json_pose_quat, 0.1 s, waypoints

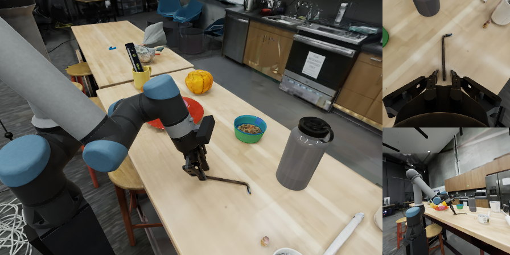R 338 -296 34, 17 -36 -92, -90 -44 0, 33. Camera -4 -547 522, 60 52 -61, 66 -75 0
{"arm": {"position": [0.338, -0.296, 0.034], "rotation": [0.111, 0.829, -0.519, 0.174], "gripper": 0.033}}

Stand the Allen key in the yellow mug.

{"arm": {"position": [0.338, -0.295, 0.029], "rotation": [0.110, 0.829, -0.520, 0.175], "gripper": 0.034}}
